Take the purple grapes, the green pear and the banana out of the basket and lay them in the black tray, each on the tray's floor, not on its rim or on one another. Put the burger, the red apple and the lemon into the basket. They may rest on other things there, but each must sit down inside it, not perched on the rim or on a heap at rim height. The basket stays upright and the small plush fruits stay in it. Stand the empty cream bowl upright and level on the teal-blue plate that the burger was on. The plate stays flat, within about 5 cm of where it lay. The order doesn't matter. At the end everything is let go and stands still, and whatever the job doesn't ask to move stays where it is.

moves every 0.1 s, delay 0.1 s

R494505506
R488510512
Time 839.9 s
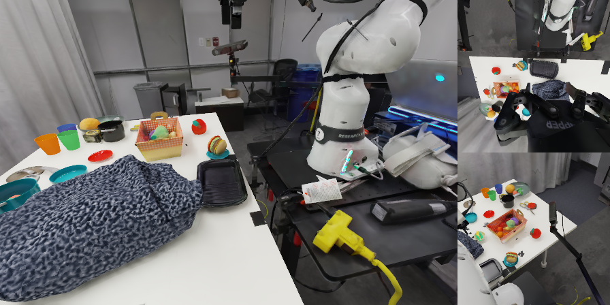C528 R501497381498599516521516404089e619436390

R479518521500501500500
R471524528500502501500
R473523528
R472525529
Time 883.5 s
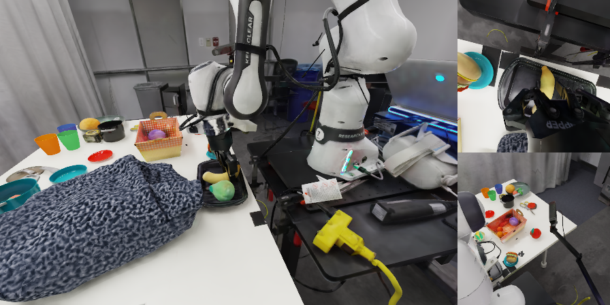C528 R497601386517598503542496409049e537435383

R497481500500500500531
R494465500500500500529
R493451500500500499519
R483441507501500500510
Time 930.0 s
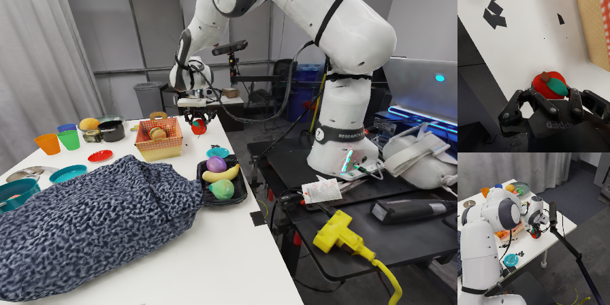C528 R457603496500600500401500515069e512469417

R502500499
R502500499
R502500500
R502500500
R502500500
R502500500
R502500500
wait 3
R501491499
R501481499
R500465498
R498450497
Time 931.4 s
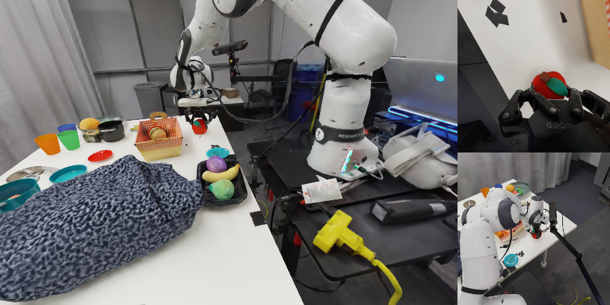C528 R458602497501600500401501514069e512468416

R494432492
R492420487
R482424471502500501490
R473434457504498500490
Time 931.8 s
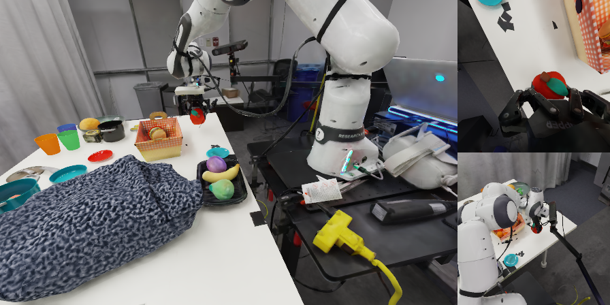C528 R456586498502600502401502514069e515461413

R469456449506497499490
R468475447506497499490
R471487452506497498490
R481493468505498499490
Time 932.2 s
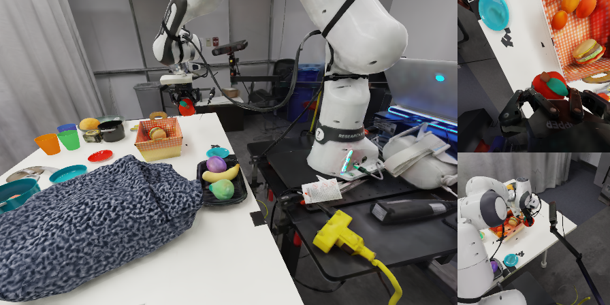C528 R446574485504600507401504509069e517454403

R480492473505498500490
R478491474506498501490
R472491471507498501490
R475492476506498502490
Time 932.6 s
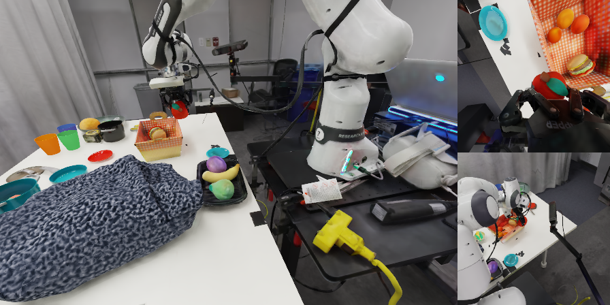C528 R440573475508599512400507506069e515454397

R472492473506498502490
R470493474507497501490
R466493471508497501490
R470494478507498501490
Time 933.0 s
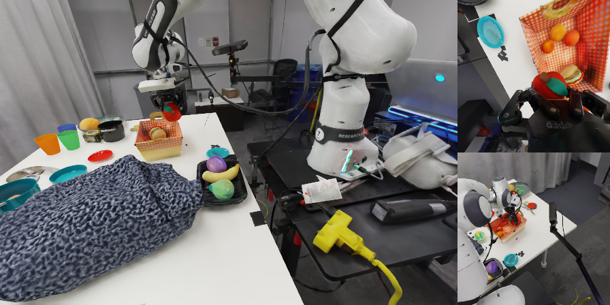C528 R434572465509598517400508503069e514454392

R470504479507498501490
R471514480507497500490
R470521479507497500490
R475532486506498501490
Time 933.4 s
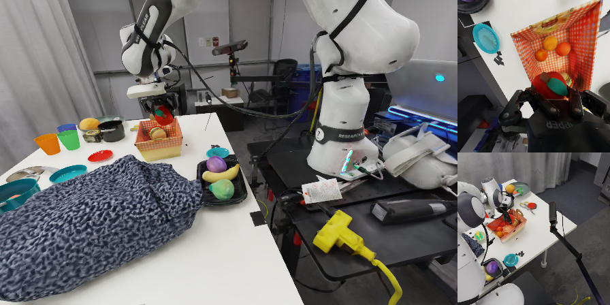C528 R428574457510597523401510500069e512457386

R480539494504499502490
R486543501503499503490
R488534504501500503490
R489529503500500504490
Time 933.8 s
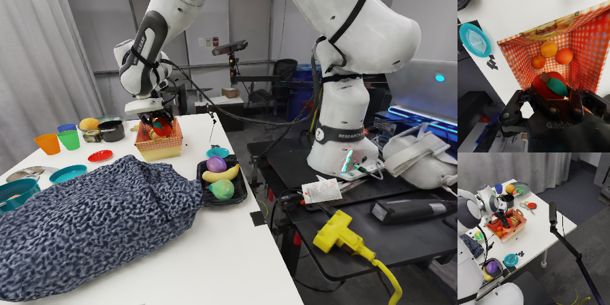C528 R426586454512595528401513498069e507464384

R488524502499501505490
R487521501498501505490
R488518500497501505490
R487516499497501506490
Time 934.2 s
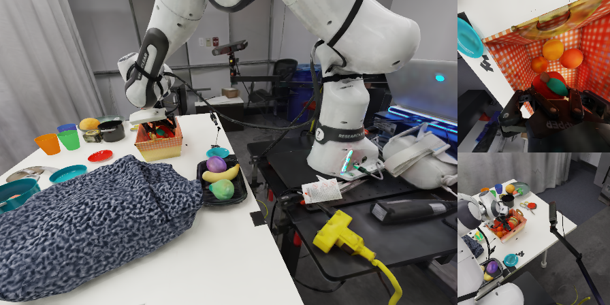C528 R427594456512595530401514498069e504468384

R487513498497501506490
R487512497497502506490
R487511497497502505490
R487510497497502505490
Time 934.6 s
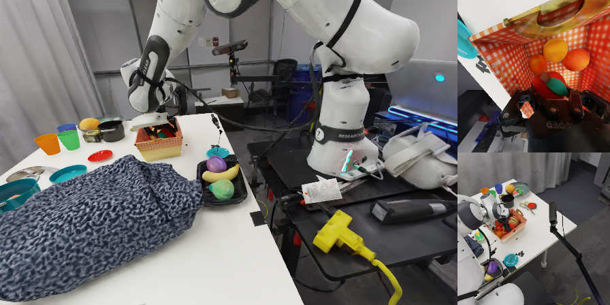C528 R427598457512595530401514498069e503471385

R486510497497502506490
R486508497497502506490
R486506496497501506490
R487503496497501505490
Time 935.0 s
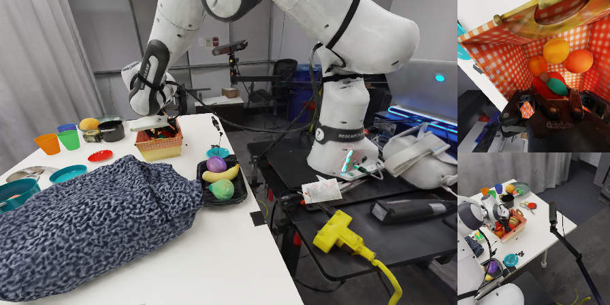C528 R427600457512594530401513498069e503472385

R487502496497502505490
R487501496497502505490
R488501496497502505490
R489501497497501505490
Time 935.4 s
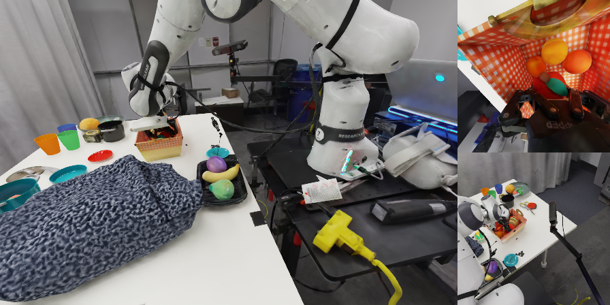C528 R426600457511595530401512498069e502473385

R493501498498501503490
R497501498
hold
hold
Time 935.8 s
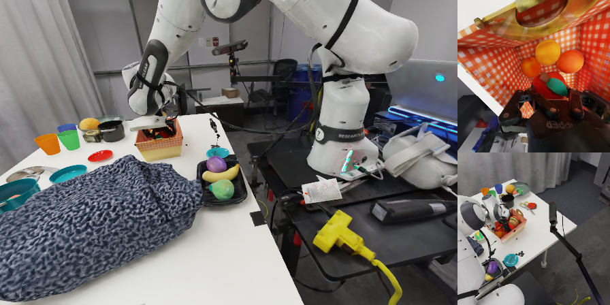C528 R424601456508596528400509500069e502473387

hold
hold
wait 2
R501499500500499500521
R501499500500499500521
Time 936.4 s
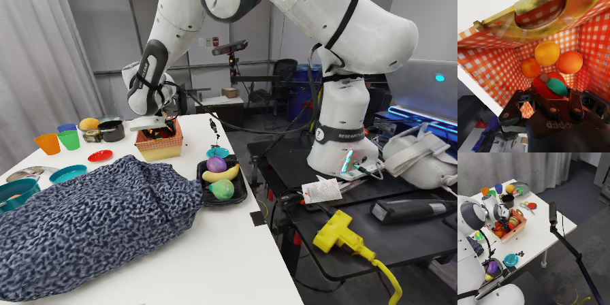C528 R423601456508596528400509500069e502473387

R501499500500499500521
R501499500500499500514
hold
hold
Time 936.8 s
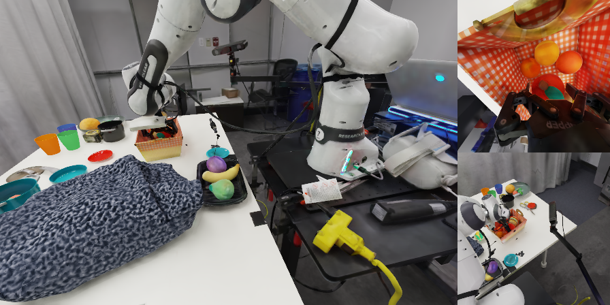C528 R423601456508596528400508499089e502473387

hold
R502500500
R502500500
R502500500
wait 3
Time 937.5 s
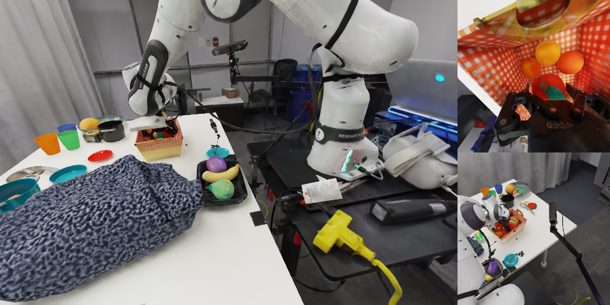C528 R424601456508596528400508499089e502473387

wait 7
R500489498
R498480497
R497465494
R498454492
R499442486
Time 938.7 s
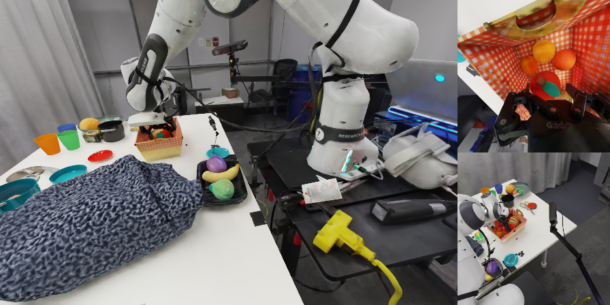C528 R422596456506596528400506499089e504469386

R500433482500501497500
R500444472498496496500
R501458464496493496500
R504476467496492496500
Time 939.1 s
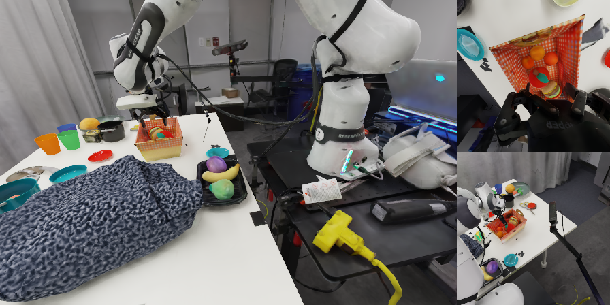C528 R418578449504597525400505497089e509461383

R504493465496490496500
R504505462495488496500
R502511458495487497500
R500513456494486498500
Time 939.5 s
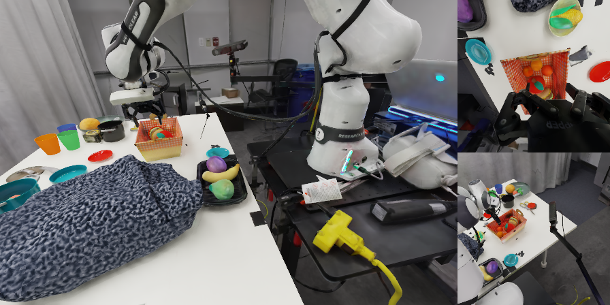C528 R418575437503598520401506486089e512456381

R497512456494486499500
R495512457493487500500
R496508471495491500500
R496508471495491501500
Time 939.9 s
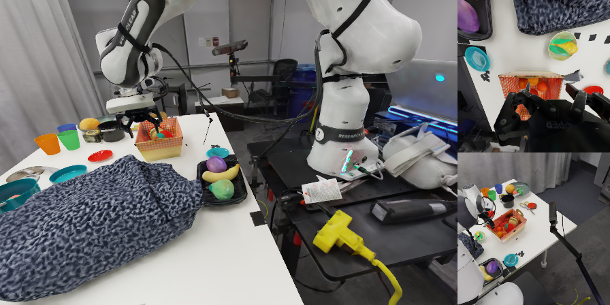C528 R417580423503599514404507471089e513455380

R495509469494490501500
R494511465493490501500
R495509472494492500500
R495508477495493500500
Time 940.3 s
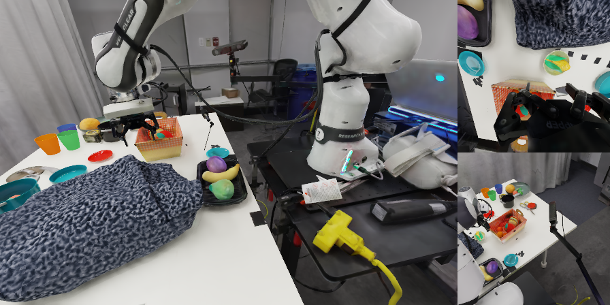C528 R416583412502600508408505461089e513455379

R495507482496494501500
R495507484496495501500
R495507486496496501500
R496507489497497500500
